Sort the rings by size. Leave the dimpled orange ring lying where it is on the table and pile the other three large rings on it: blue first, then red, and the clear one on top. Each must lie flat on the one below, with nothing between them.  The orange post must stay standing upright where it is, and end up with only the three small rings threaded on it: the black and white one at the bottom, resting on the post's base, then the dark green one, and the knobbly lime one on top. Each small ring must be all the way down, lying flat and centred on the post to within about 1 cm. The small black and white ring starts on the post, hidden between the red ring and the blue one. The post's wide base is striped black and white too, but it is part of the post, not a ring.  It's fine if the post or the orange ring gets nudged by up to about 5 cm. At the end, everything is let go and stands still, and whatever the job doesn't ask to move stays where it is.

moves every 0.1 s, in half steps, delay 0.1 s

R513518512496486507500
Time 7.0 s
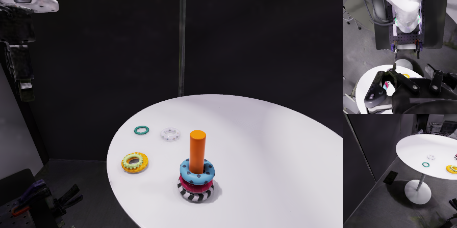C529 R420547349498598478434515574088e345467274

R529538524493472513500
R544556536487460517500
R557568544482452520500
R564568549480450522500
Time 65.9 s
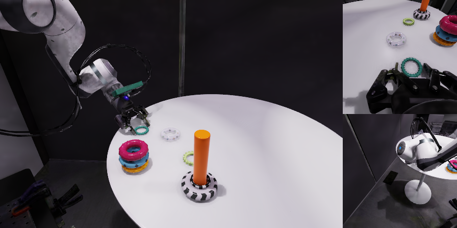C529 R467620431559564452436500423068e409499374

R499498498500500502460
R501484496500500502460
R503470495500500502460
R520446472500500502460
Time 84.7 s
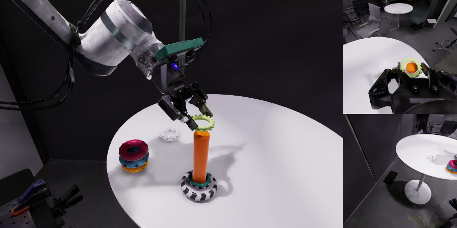C529 R518568357559564451436501423065e406458325

R499500481
R500498485
R498498491
R500498494
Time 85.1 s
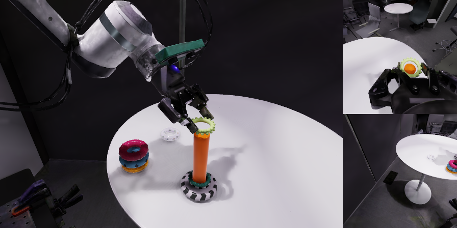C529 R518568356559564451436500423065e405458325

R499498496
R499496496
R499496496
R499496498
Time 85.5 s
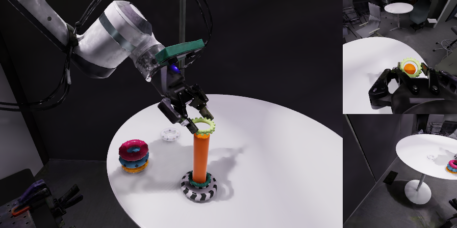C529 R518568355559564452436501423065e405458324

hold
hold
hold
hold
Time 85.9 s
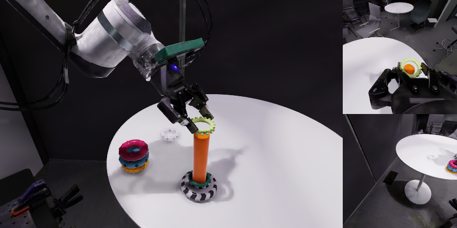C529 R518568355560564452437501423065e405457323

hold
R502512500
R504522501
R504530501
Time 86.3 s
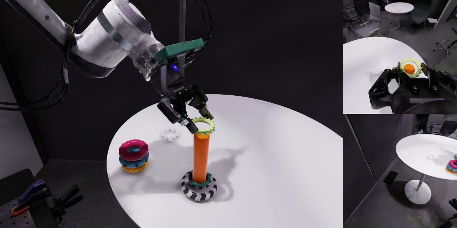C529 R518568355560565452437500422065e405457324

R504538501
R505546503
R507552504
R511572505
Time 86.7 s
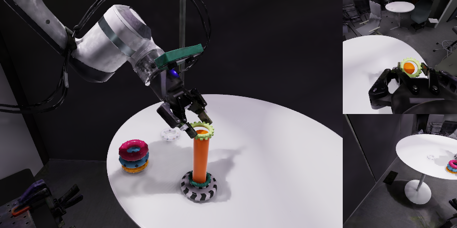C529 R517572354559565452438499422065e407458325

R513590505
R515588506
R515596506
R517598506
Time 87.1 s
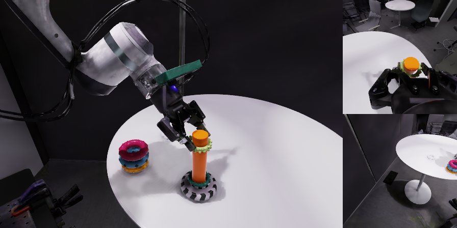C529 R517583354559565452438499421065e412461328

R520598509
R523578508
R523570508501504496490
R521560507501504496490
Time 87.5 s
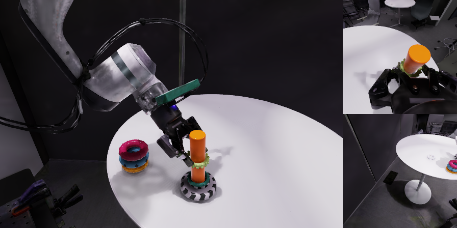C529 R516595354559565452438498421065e417465332

R521554507501504496490
R519550507501504496490
R519544505501504494490
R519540505501504494490
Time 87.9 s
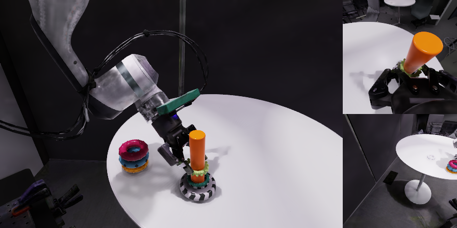C529 R516601354558565452438498422065e420468335

R517536504501504494490
R517534506501504496490
R517532506501504496490
R519530507501504494490
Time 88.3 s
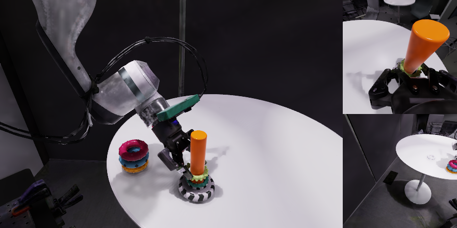C529 R516605354558566452438498422065e422470336

R519524507501504494490
R519520507501502494490
R519514507501502494490
R519512507501502494490
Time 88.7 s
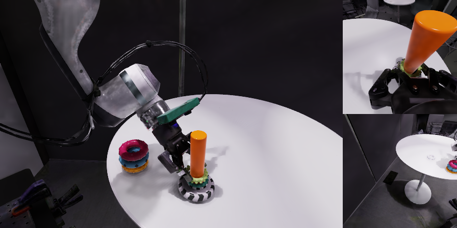C529 R516606354558566452438498422065e423471337

R519510505501504494490
R517510504501504494490
R515510506
R511508507
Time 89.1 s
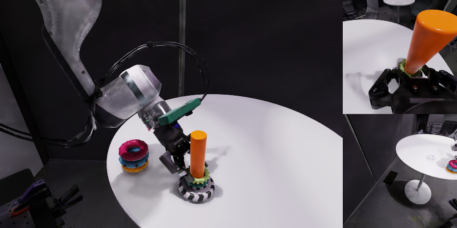C529 R518607354559565452437500423065e424472338

R505506505
hold
hold
R500494498
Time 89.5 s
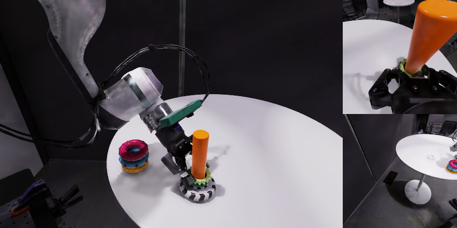C529 R518608355559564452436500423065e425473339

R499494498
R499494498
R499496498
R499496498
R499496498
R499496498
R499496498
R499496498500500502524
R499496498498500501524
R478478515498500501524
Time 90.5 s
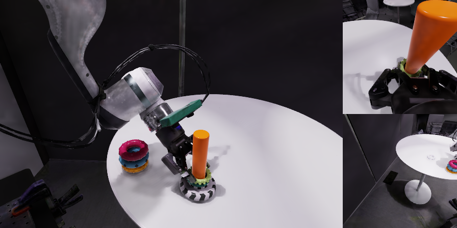C529 R519608355559564452436500423072e424473339

R457460530498500501517
R440450549498500501508
R423446557
R434460539
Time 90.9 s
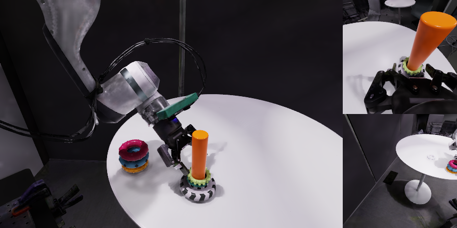C529 R515603362561564453437502422088e421471339

R441476545
R446492550497504505500
R448500565497504505500
R459502554497502505500
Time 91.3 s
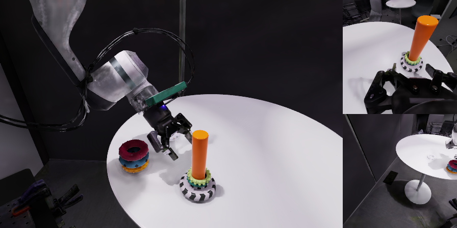C529 R508599370561564453438502422088e417469340

R467506564497502505500
R472514569497504505500
R471520581497504505500
R477524566495504505500
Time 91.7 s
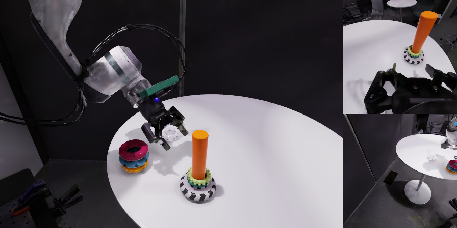C529 R503598380561564454438503422088e416470343

R475530572495504505500
R476532576495504505500
R475534589497506505500
R478530571497506505500
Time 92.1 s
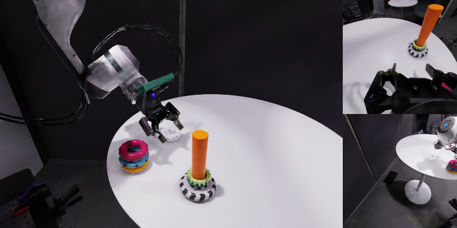C529 R500600391562564454438503421088e416474349

R477532575495504505500
R478534577495504505500
R475536589494504507500
R478534571496506507500
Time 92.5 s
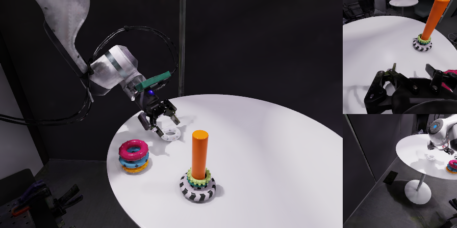C529 R498601402562564454439503421088e416478354

R477538573496506507500
R480540571497506505500
R480538571495506505500
R479538567494504507500
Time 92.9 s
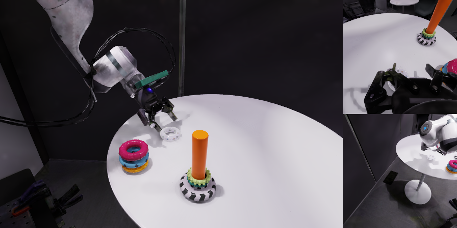C529 R495604413562564454438503421088e417484360

R481534551494504507500
R484536539496504507500
R488536530496506507500
R489534526496506507500
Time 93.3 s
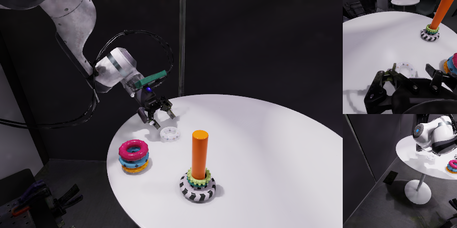C529 R494606420562563454439503421088e417489364

R488534524496506507500
R486532523496506507500
R484532521496504507500
R484530521494504507500
